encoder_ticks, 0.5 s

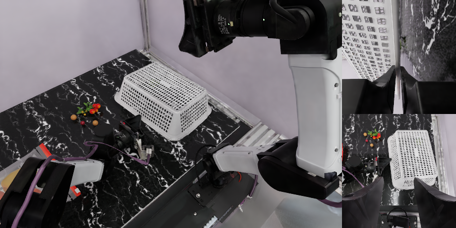R joints -10 56 114 -83 -10 -4, 159 -305 444, 91 0 -41, 1 -100 0, 48. L joints -54 145 85 49 29 96, 343 -245 48, 13 -98 -16, -1 16 -99, 8. Camera -126 2 698, 48 -42 -77, -66 -75 0
1931,2688,3348,1107,1939,2001,48,1433,3695,3010,2609,2373,3135,8

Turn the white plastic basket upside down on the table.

1931,2688,3348,1107,1939,2001,49,1431,3664,3034,2444,2363,3176,35
